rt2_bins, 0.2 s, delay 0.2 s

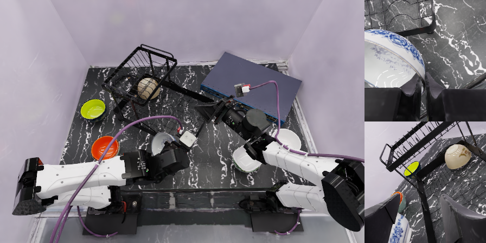R 294 -35 254, 71 70 10, 61 -53 -59, 56. L 143 71 146, 66 -32 -68, -58 -79 -19, 5. Camera -126 25 850, 51 2 -86, 0 -100 -2

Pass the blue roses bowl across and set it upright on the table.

0 133 123 126 108 105 130 99 122 135 118 149 148 131 255
